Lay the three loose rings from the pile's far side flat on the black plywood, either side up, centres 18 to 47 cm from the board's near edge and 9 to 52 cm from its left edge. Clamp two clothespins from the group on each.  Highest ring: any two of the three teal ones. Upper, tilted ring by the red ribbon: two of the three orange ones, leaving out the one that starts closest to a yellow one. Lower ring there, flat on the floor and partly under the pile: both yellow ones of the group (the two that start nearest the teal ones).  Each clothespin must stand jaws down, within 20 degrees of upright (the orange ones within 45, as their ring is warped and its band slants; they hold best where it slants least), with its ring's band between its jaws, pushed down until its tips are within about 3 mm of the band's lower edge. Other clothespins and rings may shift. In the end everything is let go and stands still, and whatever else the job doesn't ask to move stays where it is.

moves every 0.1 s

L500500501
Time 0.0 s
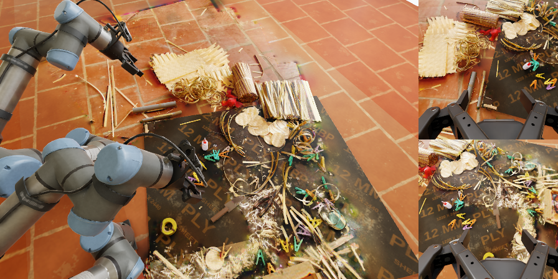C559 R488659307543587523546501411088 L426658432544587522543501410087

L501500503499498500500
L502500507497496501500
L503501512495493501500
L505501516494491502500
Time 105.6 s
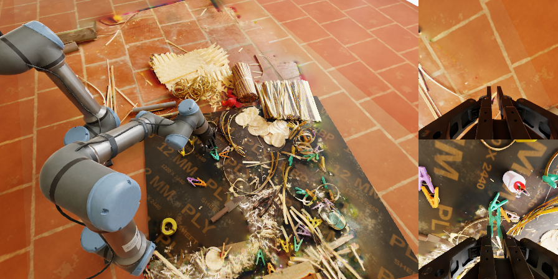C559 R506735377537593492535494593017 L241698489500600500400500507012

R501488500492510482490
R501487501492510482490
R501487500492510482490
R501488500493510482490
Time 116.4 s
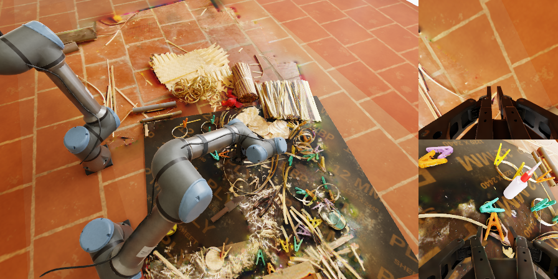C559 R522758382433570524495463593046 L241698489500600500400500507012

R500507503497501500500
R500504503498501499460
R500502502499500499460
R499500500500500500460
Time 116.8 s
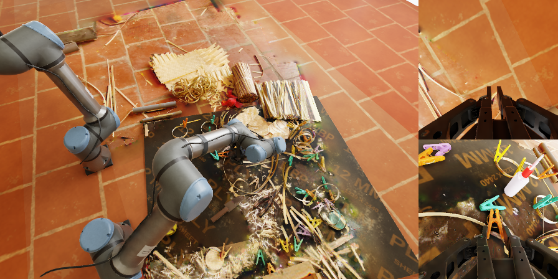C559 R522760383433571523496465594030 L241698489500600500400500507012

R499499500500500500470
R500499500500500500483
R500499500500500500483
R500499500500500500483
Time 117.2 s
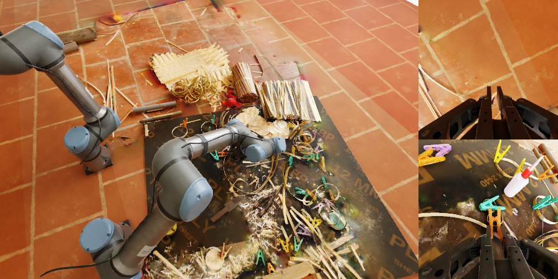C559 R522760383433571523495465594017 L241698489500600500400500507012

hold
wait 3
R495480501502498498490
R489460502503497496490
R476452503507494490490
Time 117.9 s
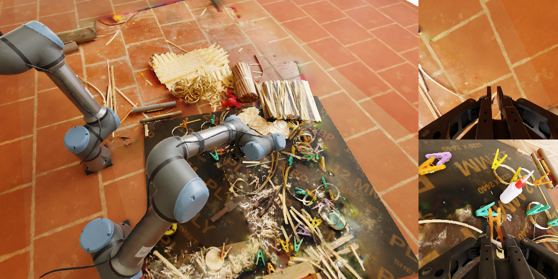C559 R519751383435572524492463592017 L241698489500600500400500507012

R468460504510492486490
R462465505512490483490
R462465505512490483490
R462465505511490483490
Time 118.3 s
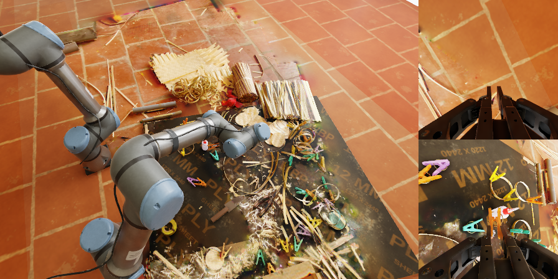C559 R506737385448581528473454584017 L241698489500600500400500507012

R462465505511490483490
R462465505511491483490
R461465505512491483490
R462465505512490483490
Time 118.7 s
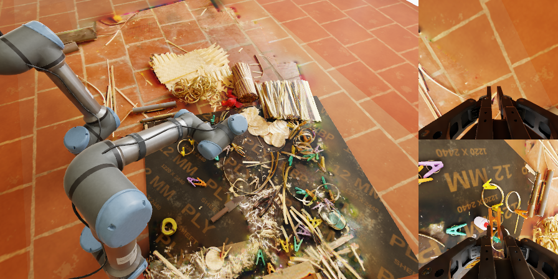C559 R492724387463586535453451573017 L241698489500600500400500507012

R462465506512490483490
R462465505511490483490
R462465505511491483490
R462465505511490483490
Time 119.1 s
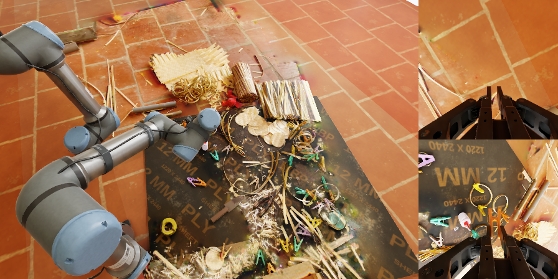C559 R478711389477587543434454559017 L241698489500600500400500507012

R462465506512490483490
R476478504508494489490
R490491501503498495490
hold
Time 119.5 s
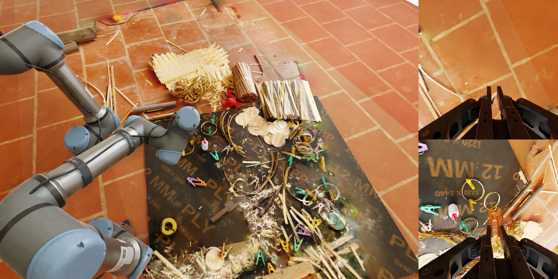C559 R470704390485586549425458551017 L241698489500600500400500507012

hold
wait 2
R500502502
R500506507501499498490
R499513513502497496490
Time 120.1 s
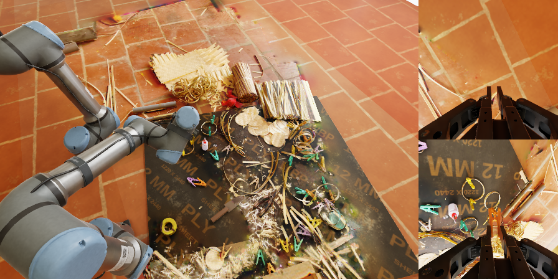C559 R470705392486586550424459550017 L241698489500600500400500507012

R497521518503496494490
R496528523503495493490
R494532526504494492490
R491535529505493490490
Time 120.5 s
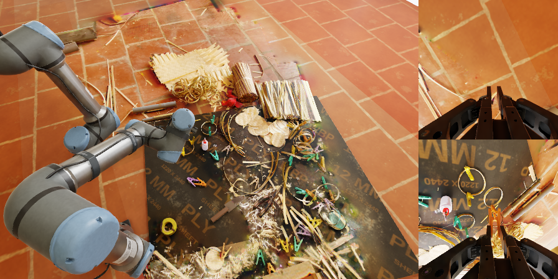C559 R468715400491584553417464543017 L241698489500600500400500507012

R488537529506493489490
R485538529506493488490
R482537526507493488490
R479535524507493488490
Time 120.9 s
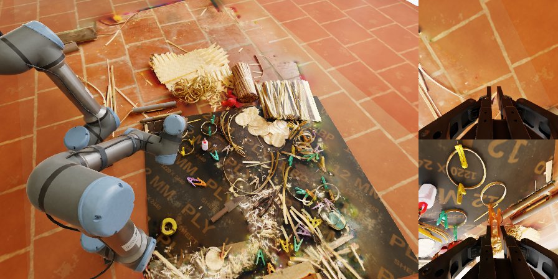C559 R463728411498580560409474532017 L241698489500600500400500507012

R478533520508493489490
R477530517508493489490
R476527513508494490490
R476524510507494490490
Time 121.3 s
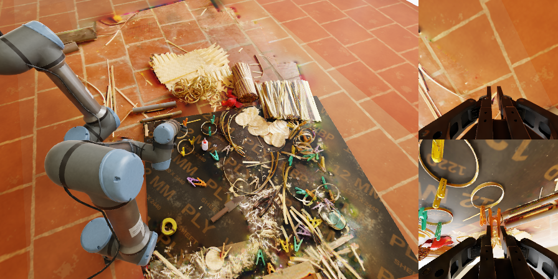C559 R454738417504573568404484522017 L241698489500600500400500507012

R478520506507495491490
R480516503507495492490
R482512501506497494490
R486510500504497495490
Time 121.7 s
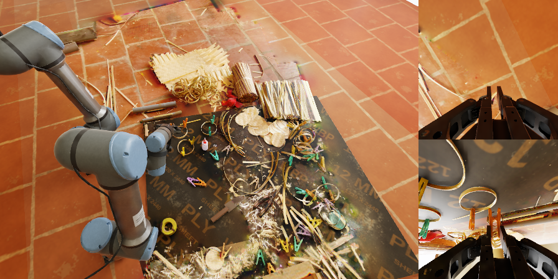C559 R447743419507567574402492516017 L241698489500600500400500507012

R489507499503498496490
R494505499502498497490
R497503499
hold
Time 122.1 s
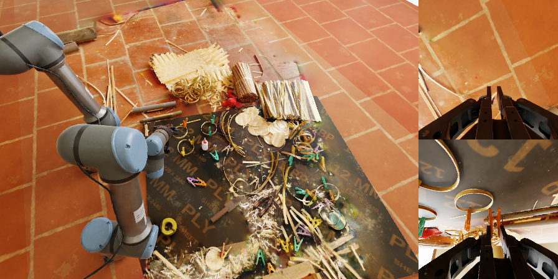C559 R445744418507564576401495514017 L241698489500600500400500507012

hold
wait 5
R501505500
R501511501500501500490
R502513501
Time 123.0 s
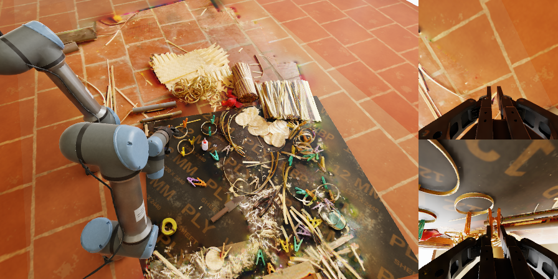C559 R445747418508565576401495514017 L241698489500600500400500507012

R502511501
R501507501
R501507501
R501505502
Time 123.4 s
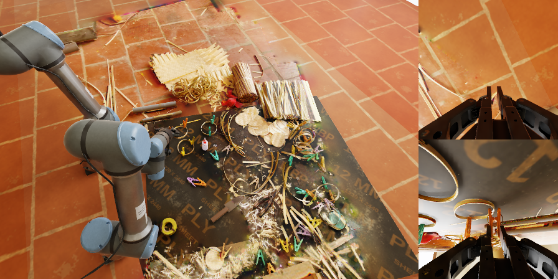C559 R445750419508565576401495515017 L241698489500600500400500507012

R501505501
R501503501500501501514
R501502500500501501507
R501503500500501500511
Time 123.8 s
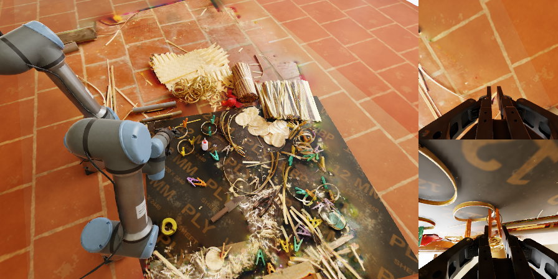C559 R446751419508565576401494515024 L241698489500600500400500507012

R501504500
R501504500500500500505
R500503500
R500502500500500500528
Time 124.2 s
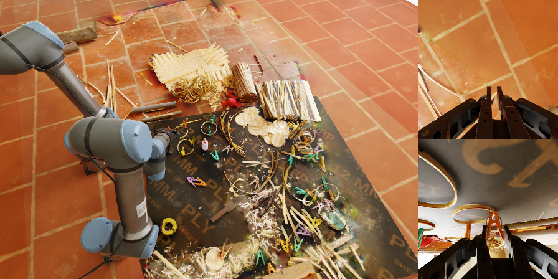C559 R446753419508565576401494515031 L241698489500600500400500507012

R501501500500500500525
R501500500500500500524
R500500500500500500512
hold
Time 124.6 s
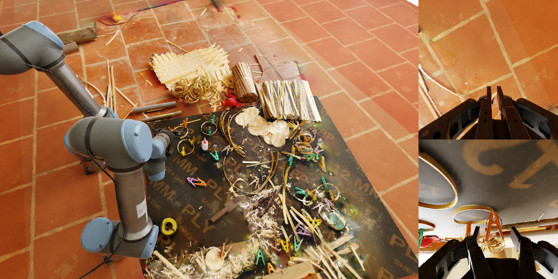C559 R446753419508565576401495515056 L241698489500600500400500507012

hold
hold
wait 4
R502479499
R503459498499500500500
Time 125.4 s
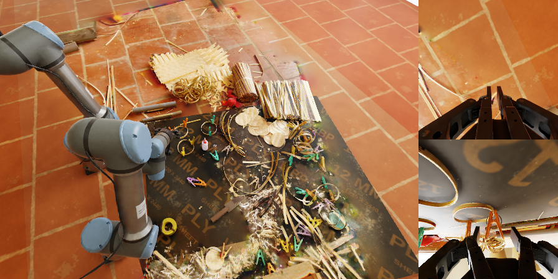C559 R446749419508565575401495515056 L241698489500600500400500507012

R510446489493499500500
R517451481487498500500
R522452475484497500500
R522453476484497500500
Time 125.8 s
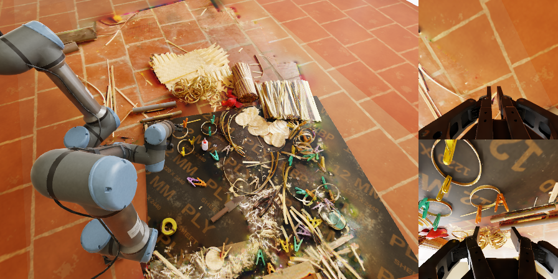C559 R452732412506576564401497514056 L241698489500600500400500507012

R522452476485498500500
R522452476484498500500
R522453475484498500500
R522453475484497500500
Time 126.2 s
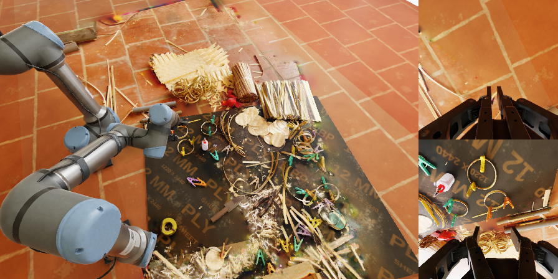C559 R460715402504588547401499512056 L241698489500600500400500507012

R514470484491498499500
R506486493496499499500
hold
hold
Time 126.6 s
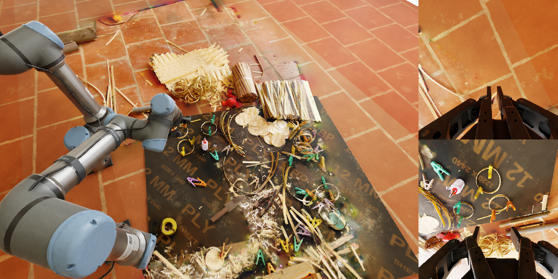C559 R463710399505591541401500511056 L241698489500600500400500507012

hold
hold
hold
hold
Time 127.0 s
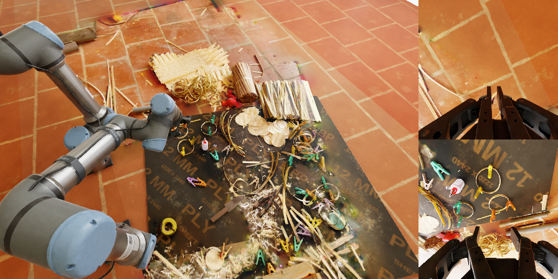C559 R463710399505591541401500510056 L241698489500600500400500507012

hold
hold
hold
hold
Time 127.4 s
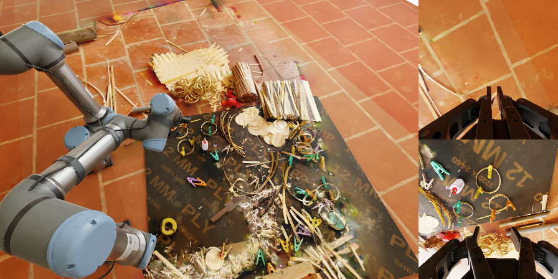C559 R463709399505591541401500510056 L241698489500600500400500507012

hold
hold
hold
hold
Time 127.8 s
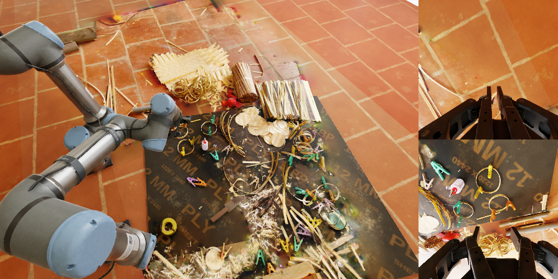C559 R463709399505591541401500510056 L241698489500600500400500507012

done
